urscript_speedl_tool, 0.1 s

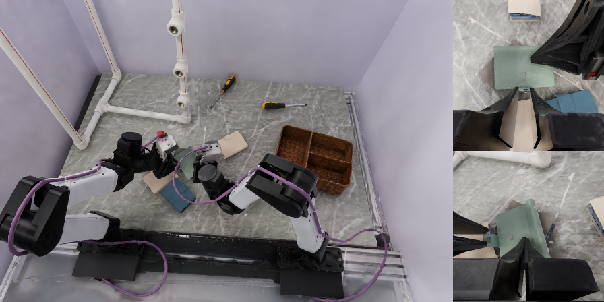R -92 853 469, -42 26 87, 90 26 36, 0. L -157 834 455, 76 48 44, 51 -1 -86, 18. Camera 910, 2 85 52, 100 -2 0

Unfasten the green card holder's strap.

speedl(in_tool([0.001, 0.002, 0.004, 0.00, 0.00, 0.00]), a=5) # right
rq_move(255) # right
speedl(in_tool([0.000, 0.000, 0.000, 0.00, 0.00, 0.00]), a=5) # left
rq_move(205) # left
